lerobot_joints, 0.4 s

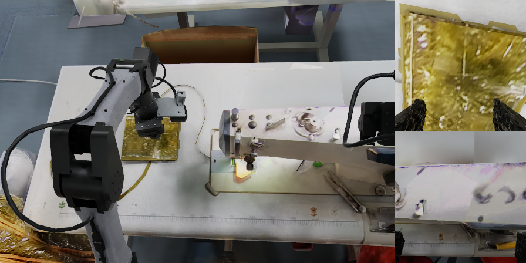R joints -14 77 99 -85 -6 -11, 272 -278 314, 45 -1 -89, -3 -100 -1, 94. L joints -4 120 93 -64 0 74, 393 204 57, -1 0 -100, -98 -20 1, 57. Camera 0 -6 864, 42 10 -90, 5 -99 -9
{"right_j1.pos": -13.7, "right_j2.pos": 77.4, "right_j3.pos": 99.1, "right_j4.pos": -85.1, "right_j5.pos": -5.5, "right_j6.pos": -11.1, "right_grip.pos": 100, "left_j1.pos": -4.2, "left_j2.pos": 119.7, "left_j3.pos": 93.2, "left_j4.pos": -64.1, "left_j5.pos": -0.3, "left_j6.pos": 74.1, "left_grip.pos": 60}

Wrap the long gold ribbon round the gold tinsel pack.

{"right_j1.pos": -13.7, "right_j2.pos": 77.4, "right_j3.pos": 99.1, "right_j4.pos": -85.1, "right_j5.pos": -5.5, "right_j6.pos": -11.1, "right_grip.pos": 100, "left_j1.pos": -9.5, "left_j2.pos": 122.4, "left_j3.pos": 101.6, "left_j4.pos": -66.9, "left_j5.pos": 0.3, "left_j6.pos": 35.7, "left_grip.pos": 52}
